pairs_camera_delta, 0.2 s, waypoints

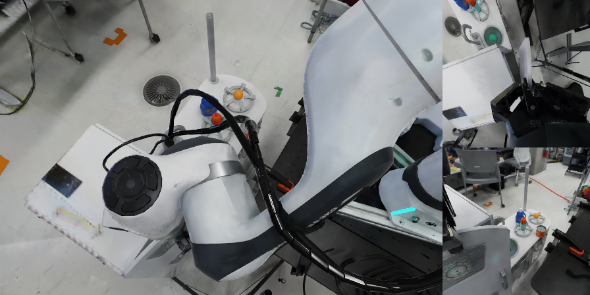R -100 174 637, 0 39 92, 65 70 -30, 11. Camera 1062, 0 -40 -92

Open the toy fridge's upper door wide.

position x=+31 y=+36 z=-18 rotation rx=-0.3 ry=+7.4 rz=+16.3 grip=-10
